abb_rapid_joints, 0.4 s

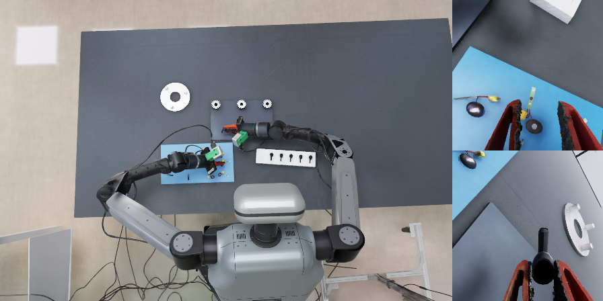R joints 9 161 -95 14 -15 -105, 458 96 66, 13 91 -38, 59 24 77, 13. L joints -8 124 -54 18 33 1, 316 130 67, 7 -73 -68, -91 -32 25, 24. Camera 170 116 1482, 13 -1 -99, -4 -100 0
T_ROB_R: MoveAbsJ [9.2,161.3,-95.4,14.2,-15.1,-105.1], vmax, fine, tool0;
T_ROB_R: g_MoveTo 13.4;
T_ROB_L: MoveAbsJ [-7.9,123.9,-54.2,18.1,32.9,1.3], vmax, fine, tool0;
T_ROB_L: g_MoveTo 24.0;

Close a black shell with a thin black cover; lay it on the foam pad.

T_ROB_R: MoveAbsJ [11.3,165.7,-98.0,-11.3,-19.5,-94.6], vmax, fine, tool0;
T_ROB_R: g_MoveTo 0.0;
T_ROB_L: MoveAbsJ [-9.1,126.5,-44.7,35.7,51.1,-25.0], vmax, fine, tool0;
T_ROB_L: g_MoveTo 24.6;
